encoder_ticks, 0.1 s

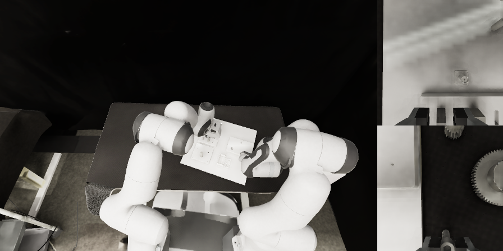R joints -14 18 3 -157 -14 175 66, 374 -296 31, 0 0 -100, -30 -95 0, 11. L joints -18 38 -6 -112 7 151 32, 563 0 40, 2 -1 -100, -27 -96 0, 23. Camera -145 49 1152, 57 4 -82, 7 -100 1
1893,2251,2083,259,1891,4038,2796,11,1841,2480,1983,775,2127,3763,2414,23

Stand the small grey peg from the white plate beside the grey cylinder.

1893,2251,2083,259,1891,4038,2796,0,1843,2476,1981,761,2126,3768,2415,24
